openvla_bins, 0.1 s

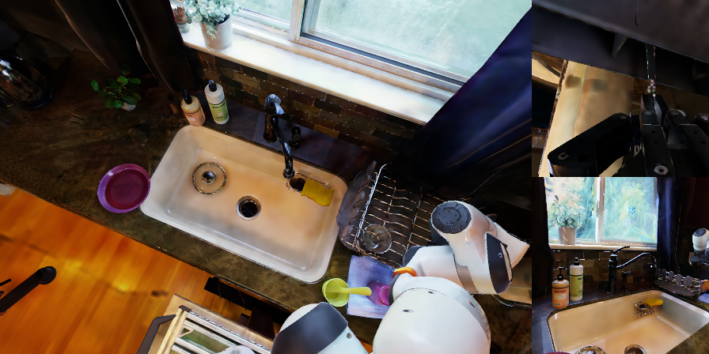R 632 193 701, 76 32 56, 7 -90 42, 7. Camera 912, 1 -33 -94

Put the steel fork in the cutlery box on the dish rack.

128 129 130 128 128 128 0
